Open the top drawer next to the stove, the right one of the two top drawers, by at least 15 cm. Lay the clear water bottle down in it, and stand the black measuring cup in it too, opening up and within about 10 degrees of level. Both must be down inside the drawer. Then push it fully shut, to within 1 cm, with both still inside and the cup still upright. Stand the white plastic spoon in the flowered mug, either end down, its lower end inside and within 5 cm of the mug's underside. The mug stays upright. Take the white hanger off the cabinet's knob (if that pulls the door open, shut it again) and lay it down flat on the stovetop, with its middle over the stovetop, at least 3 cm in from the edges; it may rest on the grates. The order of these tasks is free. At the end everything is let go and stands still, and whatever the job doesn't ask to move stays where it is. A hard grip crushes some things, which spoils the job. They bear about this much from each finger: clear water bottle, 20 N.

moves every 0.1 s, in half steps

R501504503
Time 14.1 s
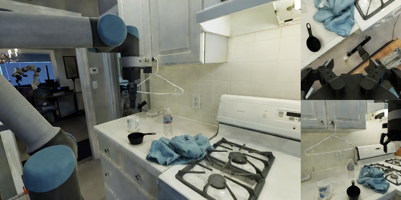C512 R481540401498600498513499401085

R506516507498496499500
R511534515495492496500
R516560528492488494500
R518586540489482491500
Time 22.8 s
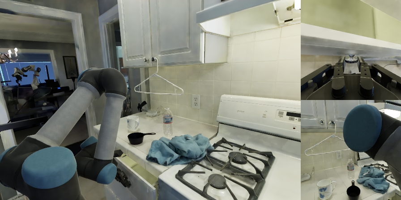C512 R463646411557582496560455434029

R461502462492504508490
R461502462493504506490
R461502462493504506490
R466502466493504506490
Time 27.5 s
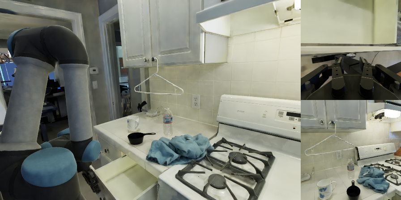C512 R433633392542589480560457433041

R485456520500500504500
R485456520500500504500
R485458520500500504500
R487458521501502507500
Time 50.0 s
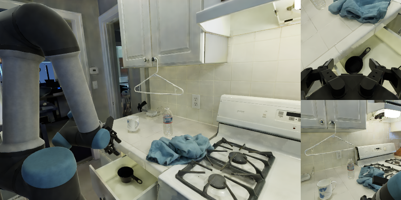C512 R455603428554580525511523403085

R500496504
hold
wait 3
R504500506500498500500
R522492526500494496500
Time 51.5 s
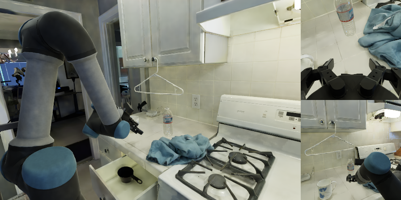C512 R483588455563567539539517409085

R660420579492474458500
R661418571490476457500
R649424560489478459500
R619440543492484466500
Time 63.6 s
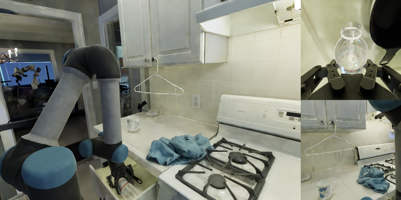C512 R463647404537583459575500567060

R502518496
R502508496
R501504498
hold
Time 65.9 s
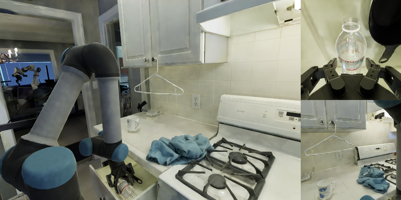C512 R463645404537583458575500566069

R497454503
R497458503
R495456502
R495456502
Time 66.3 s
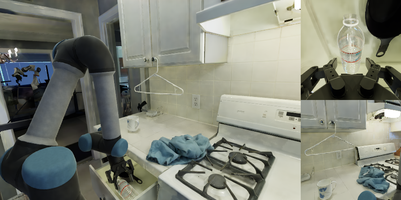C512 R463639404537583458575500566069

R495462502
R495472502
R497484501
R497492501
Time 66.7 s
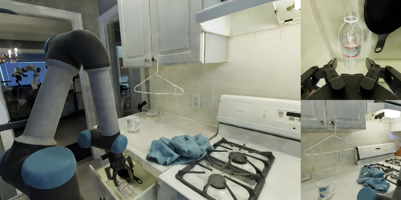C512 R463636404537583458575500566069

R497496501
hold
hold
hold
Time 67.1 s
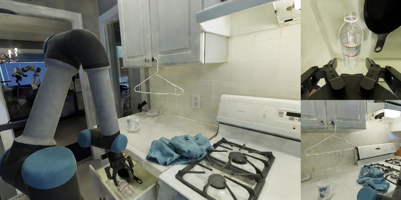C512 R463635404537583458575500566069

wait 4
R497496501503502499500
R490482502507508499500
R479462504513518495500
R464440504520528493500
R446418504527538492500
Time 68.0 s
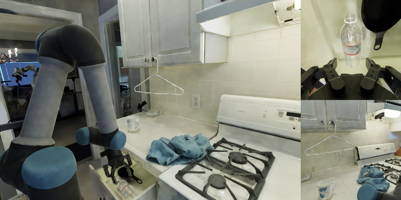C512 R460631405535585460579496562069

R431400499534548490500
R418386490539556490500
R404380480542564492500
R397382466542568492500
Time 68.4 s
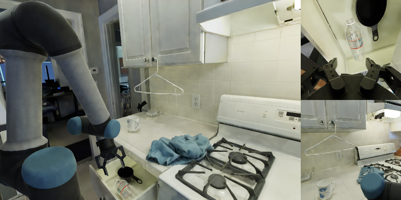C512 R451618404531589467590484541069

R393388456542568493500
R392400447538568496500
R398414443534564497500
R409430443529558499500
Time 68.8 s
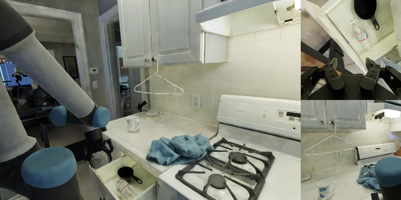C512 R439606399524593474597478512069

R424446449523548501500
R443462459517536501500
R464478472511522500500
R479488483506512500500
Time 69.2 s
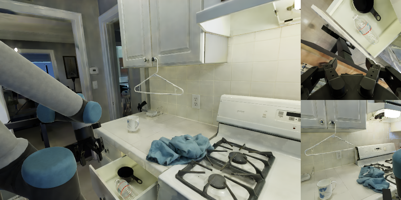C512 R431600394520595478597478494069

R489494491502506501500
R495498496
hold
hold
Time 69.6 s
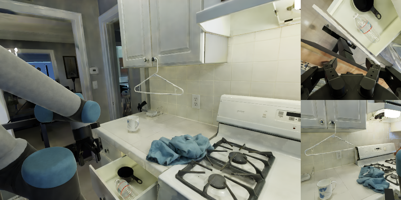C512 R430600393520596478597478492069

hold
R501504503503502499500
R500512511505506498500
R497526523509514495500
R492542534514522493500
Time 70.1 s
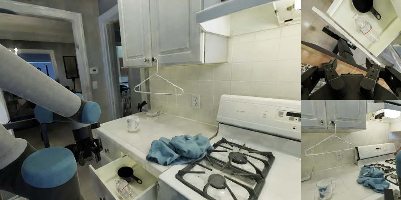C512 R430600394520596479597478490069

R489560543519532491500
R482574549524540490500
R477586551528546490500
R469592550532552490500
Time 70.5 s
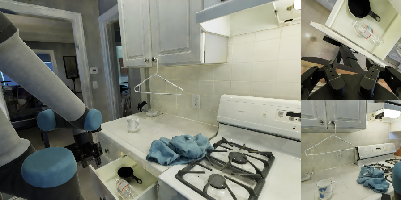C512 R428609400521597485593475472069

R465596544534554490500
R459594537535556493500
R456590527535556495500
R456582518534554497500
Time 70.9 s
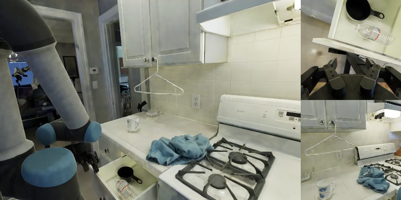C512 R424619405522597493584477451069

R459574511530550500500
R461562505528544501500
R467548501523536501500
R477534499517526501500
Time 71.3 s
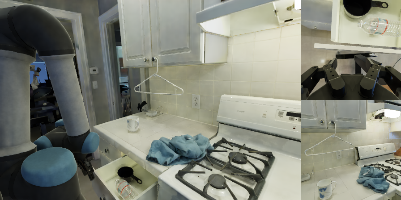C512 R419628406522598502571485431069

R484522498511518500500
R491512496506510500500
R494508498
R499504497
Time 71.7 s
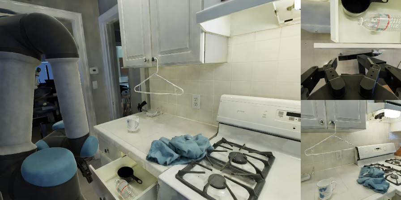C512 R418630406522597504567488427069

hold
hold
R508506506
R517510516501500498500
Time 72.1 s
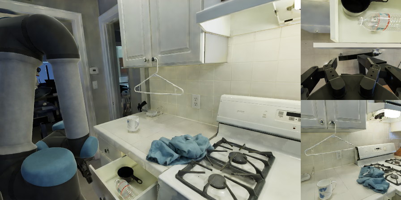C512 R418630406522597504567488426069

R525514523502500496500
R525512523
R530512528504498495500
R531510530504498495500
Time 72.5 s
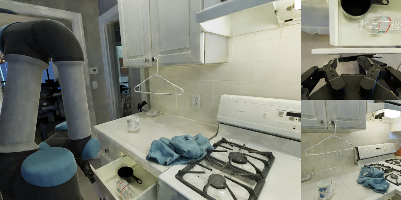C512 R420632408523597505567488426069

R534510532505498493500
R537510535505498493500
R539510536507498494500
R540510538507500494500
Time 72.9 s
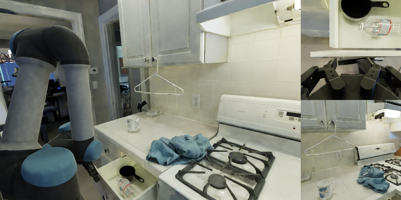C512 R424633412525596507567488427069

R540508538508500492500
R536508534505500493500
R536506534505500493500
R537506535505498493500
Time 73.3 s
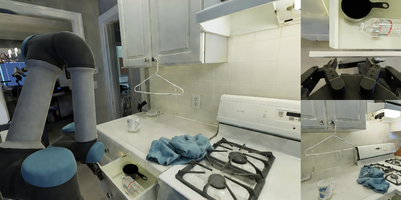C512 R428634416528596510567488426069

R539508536506498492500
R541508537508498492500
R541508537508498492500
R541508537508498492500
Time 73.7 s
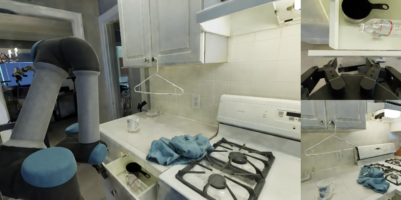C512 R432635419530595512567488427069

R540508538508498492500
R540508538506500492500
R540508538506500492500
R543508537506500492500
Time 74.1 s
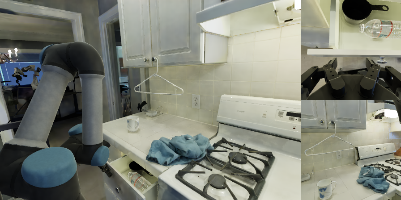C512 R436636423533593515567488427069

R543510537508498490500
R543510537508498490500
R543510537508498490500
R541510537508498490500
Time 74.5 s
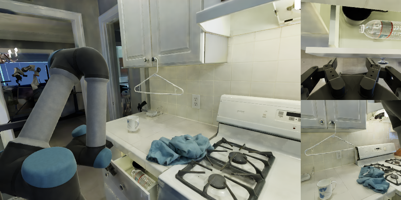C512 R441638427536591518567488427069

R541510537508498490500
R541510537508498490500
R541510537508498490500
R541512537509498489500
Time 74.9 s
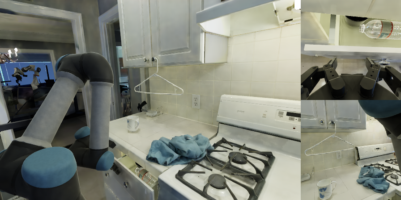C512 R445639431539589522567488427069

R541512537509500489500
R541514537509500489500
R541514537509500489500
R541514537509498489500
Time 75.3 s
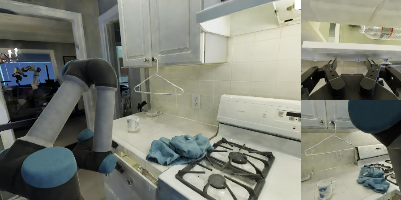C512 R450641435543587525567488427069

R537510531508498490500
R537510531508498490500
R537508531508498490500
R533508529508498492500
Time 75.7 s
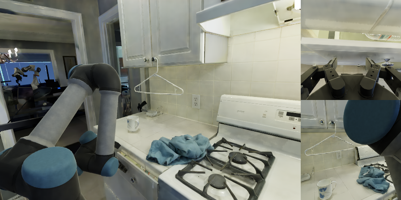C512 R453642439546584529567488427069

R530506526506500492500
R527504524505500493500
R526504522504500495500
R526502522504500495500
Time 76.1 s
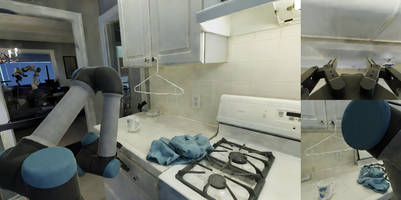C512 R456643441548582531567488427069

R524502521
R519502517
R514500512
R502496501497500501500
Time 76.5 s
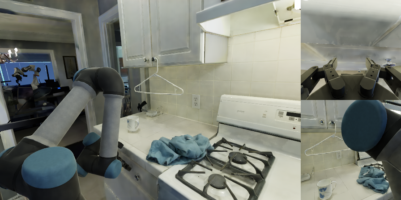C512 R458643443549581531567488427069

R491490490494500504500
R485488485493500506500
R478480480492502510465
R476474479492502510465
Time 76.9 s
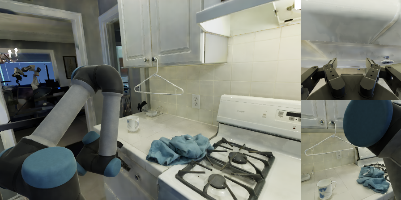C512 R456642441547583529567488427069

R475470477489502511465
R473468476489502511490
R471466475488502512477
R471466475488502512492
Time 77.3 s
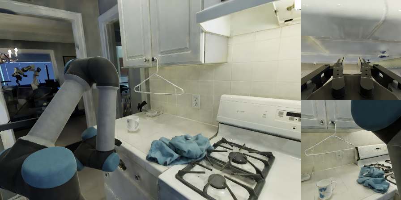C512 R454640439544586525567488426034

R477472482492502510500
R482468486492500508500
R487464490492500508500
R489458491492500508500
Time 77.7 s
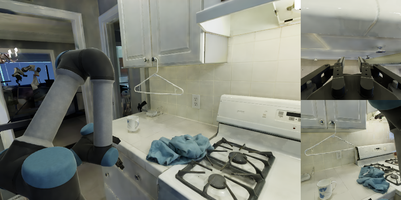C512 R451636436540589522567488427034

R489454491492500508500
R490450492492502508500
R490450492492502508500
R491448490494502508500
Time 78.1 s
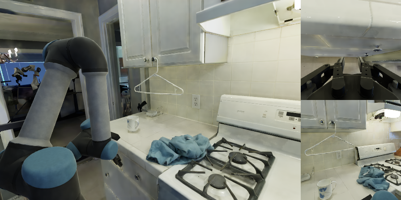C512 R449631435537591518567488427034

R494460493495502507500
R494458493495502507500
R494458493495502507500
R494454493493502506500
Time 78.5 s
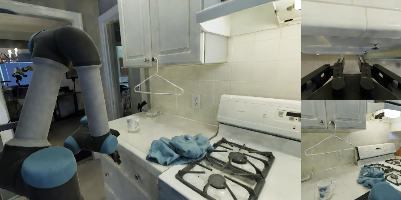C512 R448626434534593516567488427034

R492452492493502506500
R492450492493502506500
R492448492492500508500
R495456496495500507500
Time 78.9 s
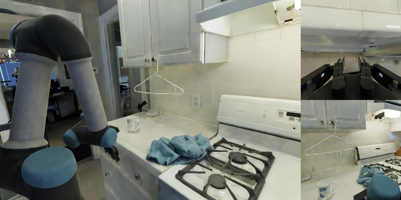C512 R447621432532594513567488427034

R495456496495500507500
R495454496495502507500
R495456496495502507500
R497464497
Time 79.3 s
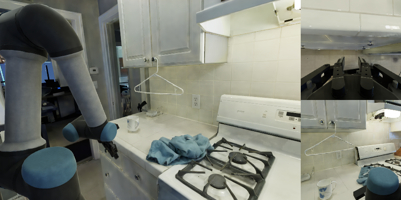C512 R446616432529595511567488427034

R500474500
R502482501
R504488502
R503490503
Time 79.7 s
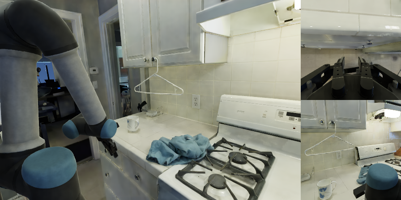C512 R445614431528596510567488427034

R503492503
R503494503
R503496503
hold
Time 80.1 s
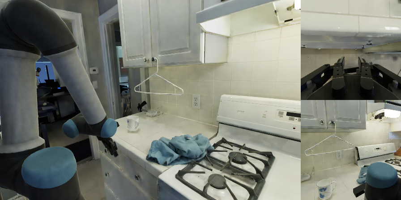C512 R446613431528596510567488426034

hold
hold
hold
R520470536512498496500
R573380628543494485500
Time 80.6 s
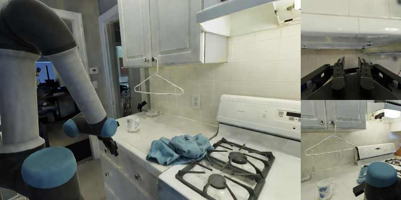C512 R446612433528595511567489426034

R643236728582488465500
R633248711577490467500
R608292662562492471500
R638180672579490455500
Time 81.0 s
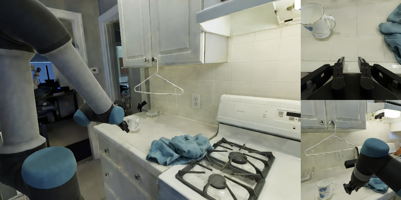C512 R461586457538584539569502428034

R606244624560492464500
R585292594549494471500
R609178593565492453500
R583242565553494461500
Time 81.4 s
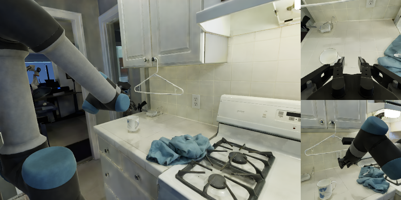C512 R474555471548565559572509431034

R564288548542496467500
R572220536551496456500
R552284521538498466500
R549274512539498464500
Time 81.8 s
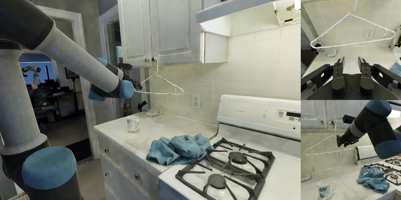C512 R482526476555544571575511435034

R533336505529498473500
R520392500518498482500
R511438500511498489500
R504468500507500494500
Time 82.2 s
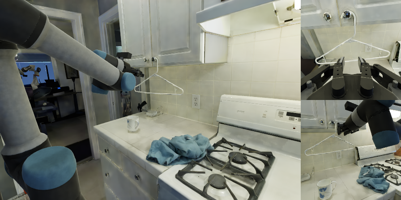C512 R485510477558532574576510436034

R503484499
R500492500
R500496500
hold
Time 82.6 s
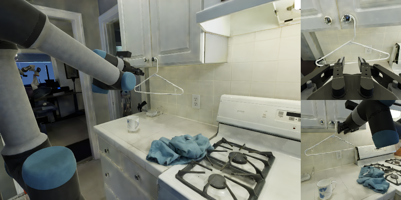C512 R486508476559530575576510436034

hold
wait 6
R515498517
R556484558
R609472608
